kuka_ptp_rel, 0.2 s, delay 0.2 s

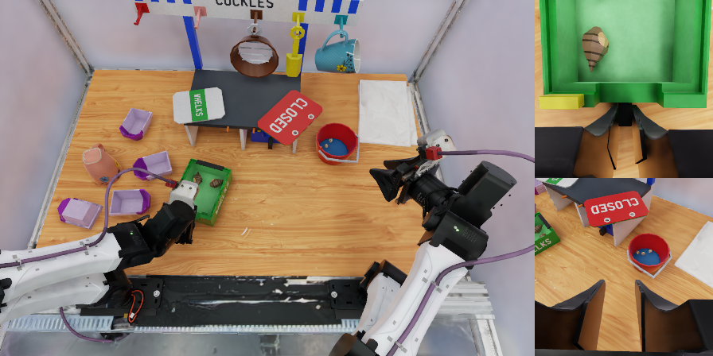R joints -39 37 45 -40 -67 -31, 221 -289 261, 82 53 -21, 54 -84 0, 33. L joints -54 58 15 -7 -26 -27, 180 157 19, 68 -20 -71, -29 -96 0, 14. Camera -112 -39 855, 46 -1 -89, 0 -100 2

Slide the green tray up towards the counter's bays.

R: GRIP(33.8)
L: PTP_REL {A1 0.81, A2 6.78, A3 4.78, A4 0.61, A5 -1.20, A6 -2.48}
L: GRIP(0.0)
